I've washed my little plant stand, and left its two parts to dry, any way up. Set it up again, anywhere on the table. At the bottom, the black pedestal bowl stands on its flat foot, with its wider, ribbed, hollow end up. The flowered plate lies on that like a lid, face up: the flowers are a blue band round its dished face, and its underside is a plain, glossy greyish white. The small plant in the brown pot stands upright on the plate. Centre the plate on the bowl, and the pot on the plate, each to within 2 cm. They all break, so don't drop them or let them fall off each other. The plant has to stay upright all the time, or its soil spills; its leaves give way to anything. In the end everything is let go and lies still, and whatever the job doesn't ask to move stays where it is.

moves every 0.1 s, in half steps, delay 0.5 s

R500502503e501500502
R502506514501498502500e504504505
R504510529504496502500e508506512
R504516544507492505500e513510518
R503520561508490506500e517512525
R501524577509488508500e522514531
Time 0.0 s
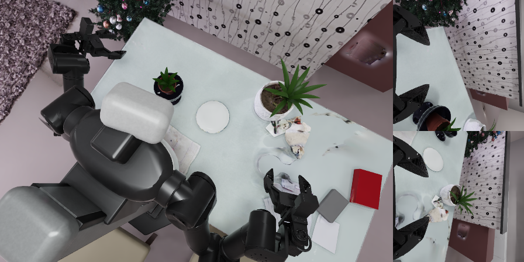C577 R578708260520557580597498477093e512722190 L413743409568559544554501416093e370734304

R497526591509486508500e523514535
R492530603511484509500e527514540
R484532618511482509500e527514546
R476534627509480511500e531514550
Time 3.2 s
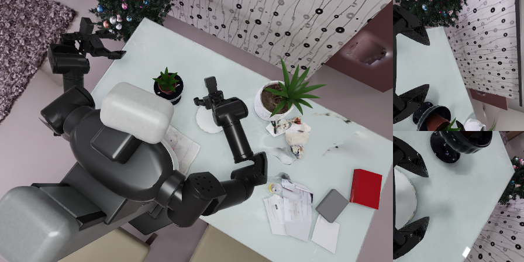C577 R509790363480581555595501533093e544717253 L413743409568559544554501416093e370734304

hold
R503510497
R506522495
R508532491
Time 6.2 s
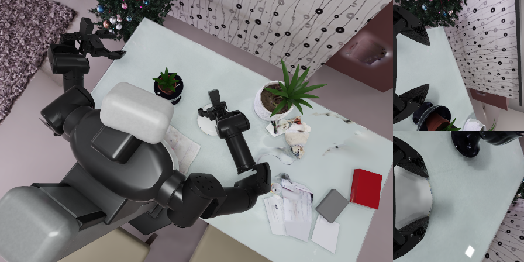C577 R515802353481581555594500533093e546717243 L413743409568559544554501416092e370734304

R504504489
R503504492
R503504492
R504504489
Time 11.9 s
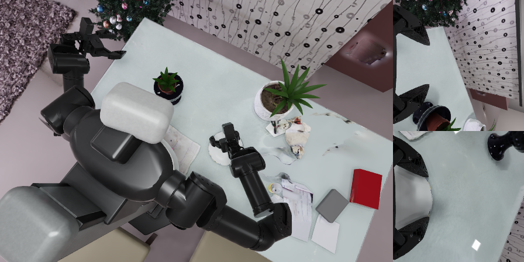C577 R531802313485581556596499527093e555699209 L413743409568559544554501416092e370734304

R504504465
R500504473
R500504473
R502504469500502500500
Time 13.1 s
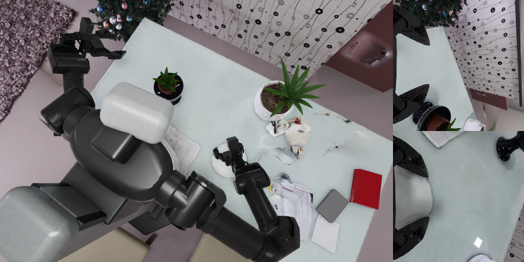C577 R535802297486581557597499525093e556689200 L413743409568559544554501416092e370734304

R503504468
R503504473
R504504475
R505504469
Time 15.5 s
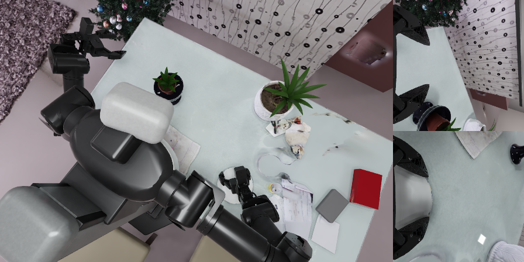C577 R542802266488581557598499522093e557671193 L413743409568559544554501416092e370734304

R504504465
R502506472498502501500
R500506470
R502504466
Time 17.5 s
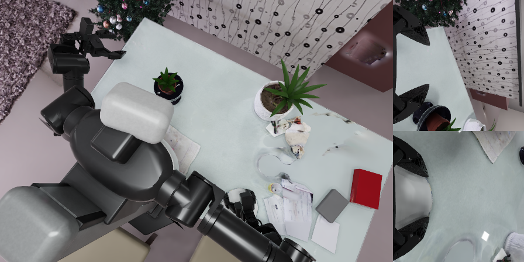C577 R548802240490582557598499519093e556666192 L413743409568559544554501416092e370734304

R496504474500502500500
R498504470
R496506466
R499506469
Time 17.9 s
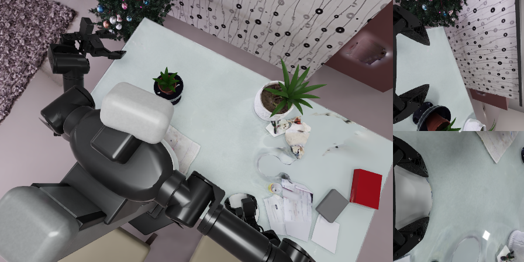C577 R549802233490582557598499518093e556667191 L413743409568559544554501416092e370734304

R498504467
R497504473
R496504474500502503500
R497504473
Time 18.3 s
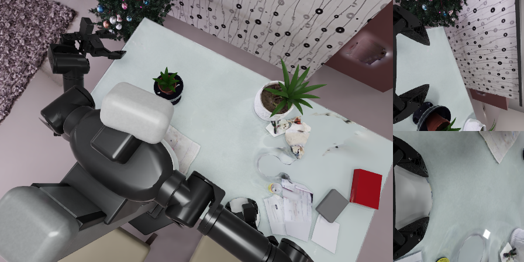C577 R550802229491582557599499517093e556668191 L413743409568559544554501416092e370734304

R499506469
R499506469
R499506469
R496506474
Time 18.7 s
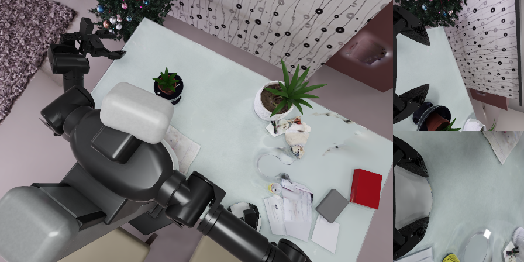C577 R551802223491582557599499517093e555669190 L413743409568559544554501416092e370734304

R496506474498502501500
R496504471
R498504467
R498506470
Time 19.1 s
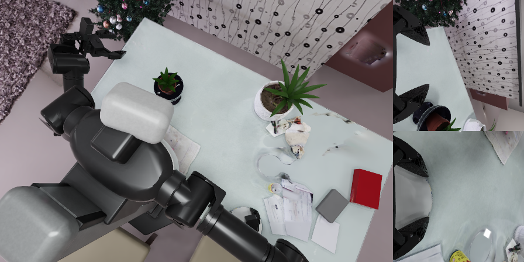C577 R552802217491581558599499516093e554671189 L413743409568559544554501416092e370734304

R496506480
R496506480
R496506474498502501500
R494506478
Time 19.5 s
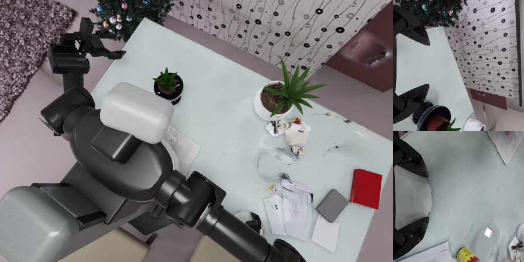C577 R553802212492582557599499515093e553673188 L413743409568559544554501416092e370734304

R492498491
R491490502
R491480505
R494470511
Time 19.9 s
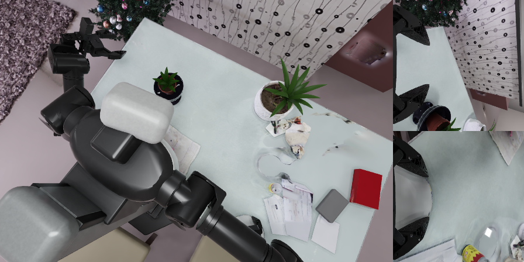C577 R554802207492581557599499515093e552675188 L413743409568559544554501416092e370734304

R495468512
R495470512
R495470510
R494468505
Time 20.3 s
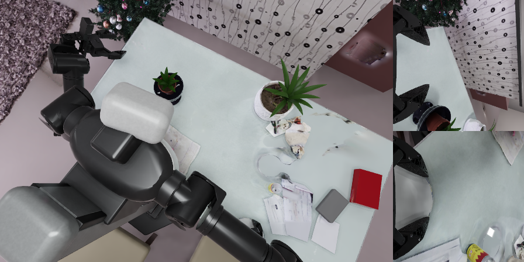C577 R554801204492583556599499514093e552675187 L413743409568559544554501416092e370734304

R494468505
R494468505
R495468504
R494480505
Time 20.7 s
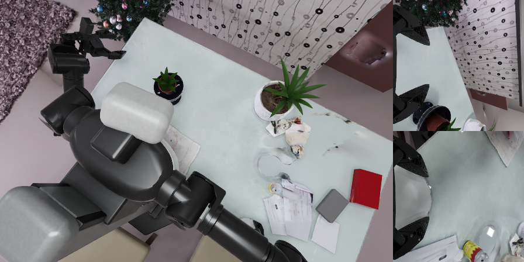C577 R554795204492583555599499515093e554669189 L413743409568559544554501416092e370734304

R495490510
R493496514
R495496512
R495496512
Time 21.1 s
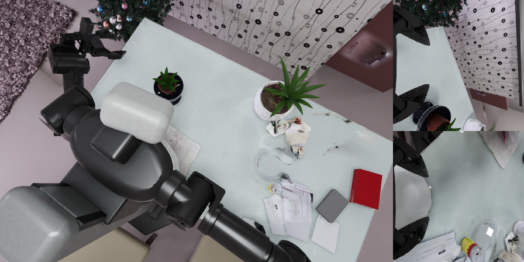C577 R554789203492583556599499515093e555665189 L413743409568559544554501416092e370734304

R495496512
R495498510
R498500507
R500500506
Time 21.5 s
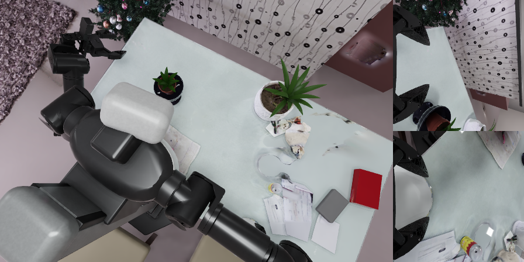C577 R554788202492583555599499515093e555663190 L413743409568559544554501416092e370734304

hold
hold
hold
R496500501e500502500
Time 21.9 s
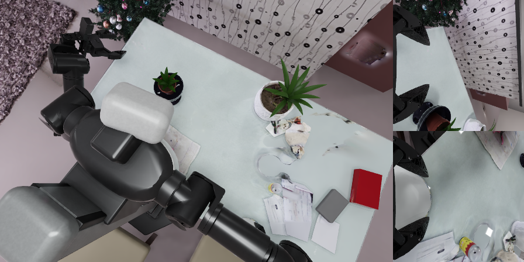C577 R553788203492582556599500515093e555663190 L413743409568559544554501416092e370734304

R487502501501504502500e500506500
R473504500503508503500e499510498
R458504497502512506500e497512497
R447504494501516507500e497514497
R438502490501520507500e496516495
R430498484499522508500e492518491
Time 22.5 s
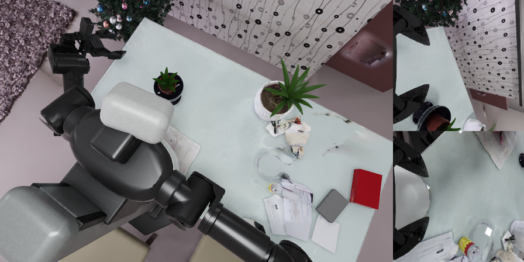C577 R553788204492582557599500514093e555664190 L413743409568559544554501416092e370734304

R426496477498526510500e489518488
R428490470497532508500e487518485
R427486460494534508500e484516482
R429480450489536509500e483510480
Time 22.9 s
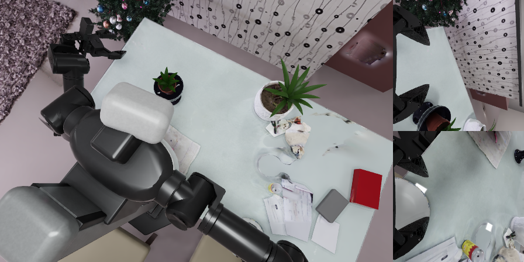C577 R545788204496580559600502504093e554666189 L413743409568559544554501416092e370734304

R435476445487538506500e480504477
R440470438486538505500e478500474
R449466436484538503500e476492473
R458464431480538502500e478484474
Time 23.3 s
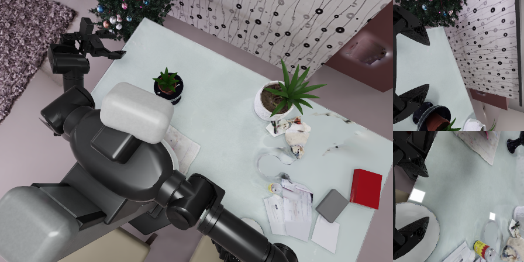C577 R532787200505581559598506483093e552670186 L413743409568559544554501416092e370734304

R460462431479534500500e480482477
R466460434480530499500e481482482
R474462440483526499500e484484485
R480468451484520500500e488484489
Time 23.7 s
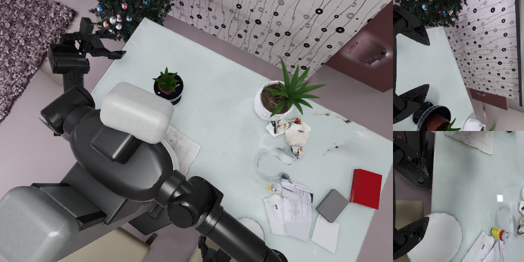C577 R521782189518586549589506455093e548672182 L413743409568559544554501416092e370734304

R487476464489514499500e493488492
R493484477493510498500e496494495
R495494491e499498498
R496498498
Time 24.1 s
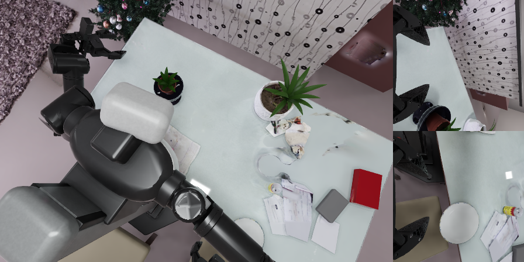C577 R514774176529591531576498435093e544669178 L413743409568559544554501416092e370734304

hold
hold
hold
hold
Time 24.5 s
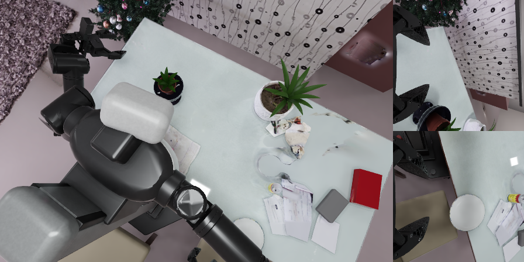C577 R512770170532592522569493428093e542667176 L413743409568559544554501416092e370734304

R497504503500498500500e497500497
R492514512505492496500e485502489
R491526526511488488500e466506474
R495538537513482478500e447510461
R503550548513478470500e432516456
R517556552511476458500e418524455
R531560550508474448500e404534457
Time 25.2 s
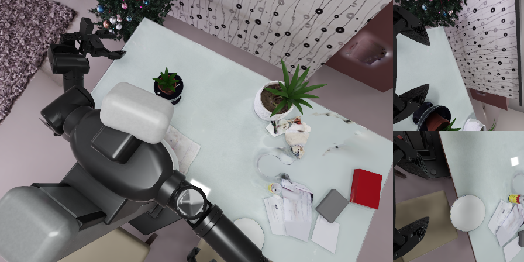C577 R511770171532592523570493429093e541667175 L413743409568559544554501416092e370734304

R547560544501474441500e393542464
R563556532491478433500e387548474
R574548517482484428500e383556486
R575540500475490429500e382562500
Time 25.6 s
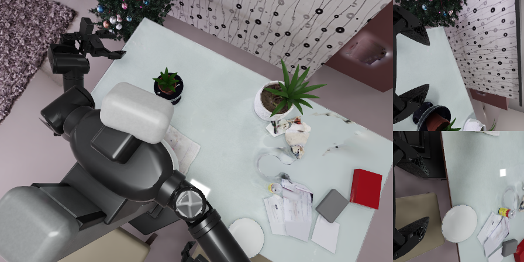C577 R508777177539586533578489438093e532669169 L413743409568559544554501416092e370734304

R572528485468494430500e386564513
R559518470462500435500e391564524
R541510461461506444500e402560533
R524506458460508452500e414554539
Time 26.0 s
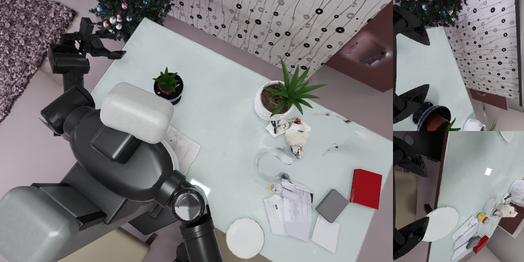C577 R516790186566561544575450457093e507678162 L413743409568559544554501416092e370734304

R508504461463508464500e427546541
R498502467468508472500e441536536
R495500473476508481500e459526529
R497500484485506489500e476516518
